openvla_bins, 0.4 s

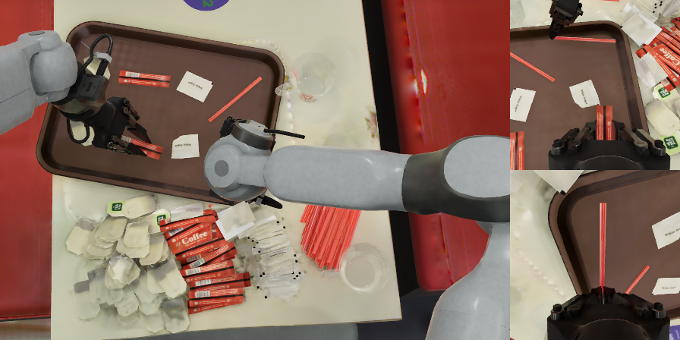R -5 -80 1295, 7 -25 97, -93 -38 -3, 5. L -195 -40 1269, 42 37 83, -28 92 -27, 25. Camera 1260, 0 -27 -96

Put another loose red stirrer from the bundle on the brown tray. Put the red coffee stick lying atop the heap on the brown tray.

122 125 136 128 128 128 0 121 119 142 128 129 127 50
